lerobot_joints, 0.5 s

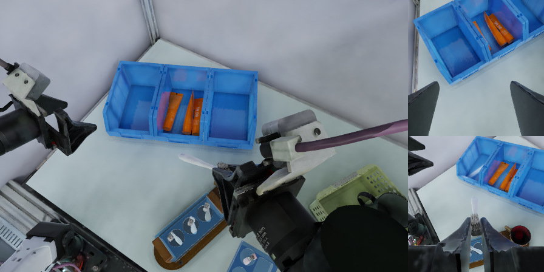R joints 44 82 100 -35 -17 9, 262 14 430, 48 84 -26, 82 -53 -22, 10. L joints 25 46 61 -41 27 16, 251 352 310, 92 -8 -39, -10 -99 -3, 84. Camera 149 -28 770, 38 24 -89, 52 -86 -2
{"right_j1.pos": 43.6, "right_j2.pos": 81.6, "right_j3.pos": 100.3, "right_j4.pos": -34.9, "right_j5.pos": -16.5, "right_j6.pos": 8.5, "right_grip.pos": 12, "left_j1.pos": 25.1, "left_j2.pos": 45.7, "left_j3.pos": 60.6, "left_j4.pos": -41.4, "left_j5.pos": 27.0, "left_j6.pos": 15.7, "left_grip.pos": 99}

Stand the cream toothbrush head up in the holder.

{"right_j1.pos": 43.8, "right_j2.pos": 58.0, "right_j3.pos": 89.1, "right_j4.pos": -53.7, "right_j5.pos": -11.9, "right_j6.pos": -3.3, "right_grip.pos": 0, "left_j1.pos": 26.1, "left_j2.pos": 46.9, "left_j3.pos": 62.5, "left_j4.pos": -46.3, "left_j5.pos": 30.4, "left_j6.pos": 17.2, "left_grip.pos": 100}
